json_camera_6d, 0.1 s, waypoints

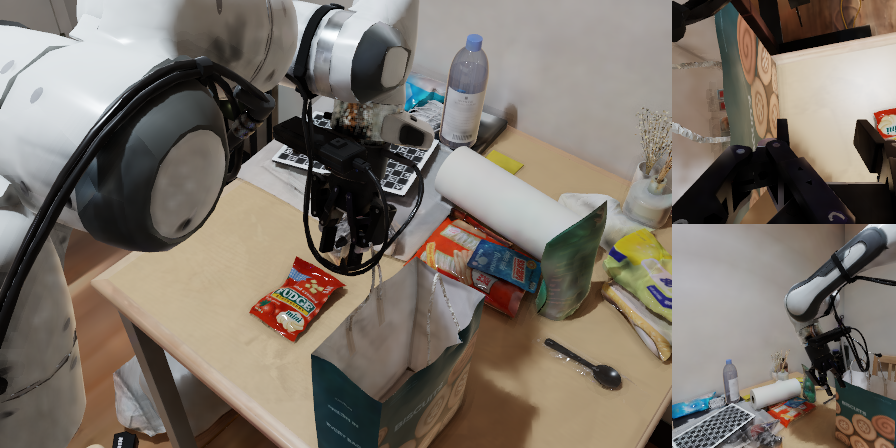R 6 40 935, -17 92 35, -65 -38 66, 52. Camera 971, 0 -70 -72
{"arm": {"position": [0.006, 0.040, 0.935], "rotation": [-0.740, 0.117, -0.662, -0.650, -0.375, 0.661], "gripper": 0.052}}

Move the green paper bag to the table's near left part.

{"arm": {"position": [0.029, 0.049, 0.883], "rotation": [-0.609, 0.116, -0.785, -0.739, -0.443, 0.508], "gripper": 0.052}}
